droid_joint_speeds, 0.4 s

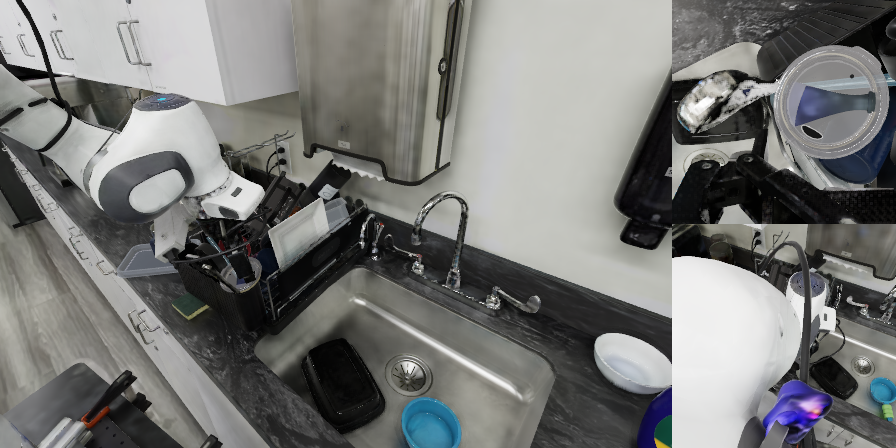R joints 2 -16 -8 -160 6 157 24, 434 -34 197, 25 5 -97, 57 80 18, 88. Camera 77 -478 605, 73 46 -51, 51 -86 -4

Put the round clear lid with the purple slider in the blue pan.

[-0.03, 0.00, 0.04, 0.00, 0.02, 0.00, -0.02, 0.01]
